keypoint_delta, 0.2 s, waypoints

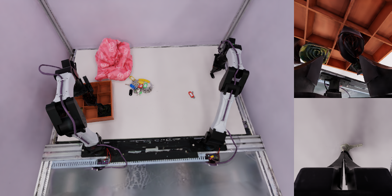R 459 923 701, -8 95 28, 96 16 -24, 3. L -374 836 444, -14 98 17, 85 4 52, 88. Camera 947, 0 89 47, 100 0 0

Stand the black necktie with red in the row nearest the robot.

R500500500504501499496499501 L522507514495494519501501494
